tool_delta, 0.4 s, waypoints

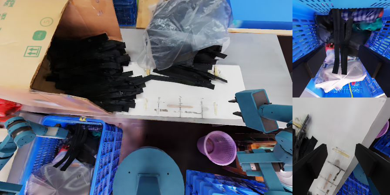R 392 549 125, 6 95 30, 32 27 -91, 51. L -519 767 1, -2 99 -15, 100 0 -8, 60. Camera 633, -2 95 30, 100 2 0

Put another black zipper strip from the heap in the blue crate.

done
